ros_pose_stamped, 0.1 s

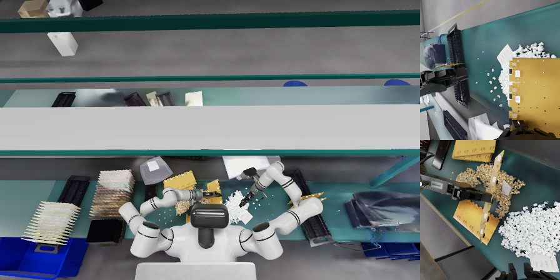R 213 -187 182, -27 41 -87, 51 -71 -49, 20. L 275 -53 154, 22 -76 -61, 1 63 -78, 6. Camera -126 -41 1346, 55 3 -83, 2 -100 -3
right_pose: {position: {x: 0.2129, y: -0.1872, z: 0.1822}, orientation: {x: -0.921, y: -0.293, z: 0.067, w: 0.246}}
right_gripper: {position: 0.0205}
left_pose: {position: {x: 0.2752, y: -0.0526, z: 0.1536}, orientation: {x: -0.041, y: 0.897, z: -0.430, w: 0.101}}
left_gripper: {position: 0.0056}

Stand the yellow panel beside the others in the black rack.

right_pose: {position: {x: 0.2145, y: -0.1342, z: 0.1801}, orientation: {x: -0.928, y: -0.225, z: 0.062, w: 0.291}}
right_gripper: {position: 0.0223}
left_pose: {position: {x: 0.2767, y: -0.0526, z: 0.1548}, orientation: {x: -0.040, y: 0.896, z: -0.430, w: 0.102}}
left_gripper: {position: 0.0000}
